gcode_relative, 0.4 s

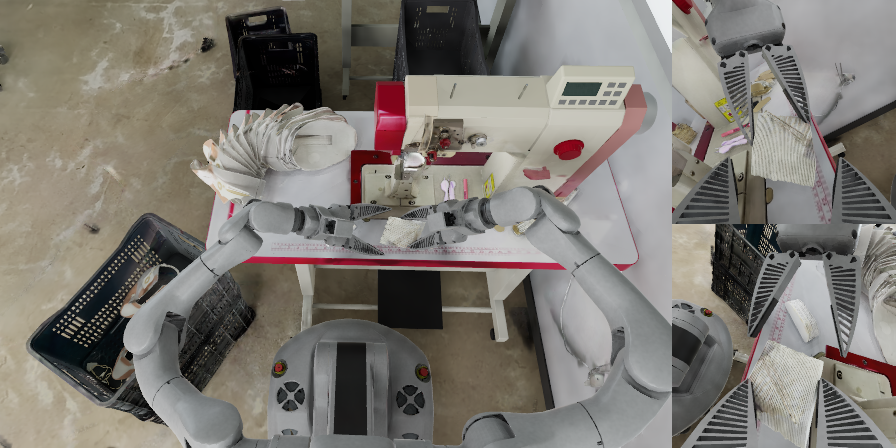R 544 -142 107, 20 60 -77, 90 19 39, 68. L 544 -74 106, 17 -85 -51, -84 14 -52, 106. Camera 1 11 1124, 48 3 -88, 3 -100 -2

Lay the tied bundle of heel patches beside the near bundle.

T1 G91 G1 X0.0 Y0.0 Z0.0 A0.0 B0.0 C0.0 S62.7
T2 G91 G1 X1.6 Y-11.2 Z-5.7 A0.0 B0.3 C-0.3 S63.6
